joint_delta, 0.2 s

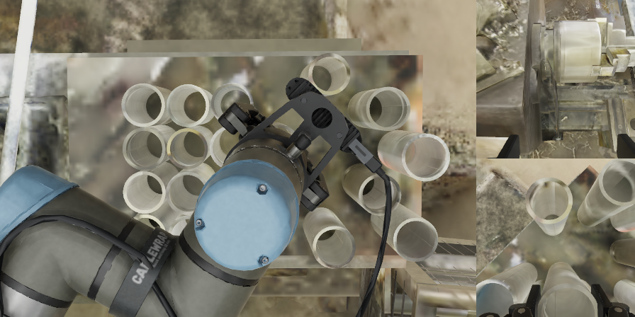R joints -120 -137 -51 -72 88 15, 664 -826 185, 15 -15 -98, -71 -71 0, 50. L joints -45 -54 -109 -86 72 41, 375 343 441, 48 -1 -88, -1 -100 0, 88. Camera 699 -793 1008, -7 2 -100, -1 -100 -2

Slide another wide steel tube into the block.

R501498460540500501484 L500500500500500500501
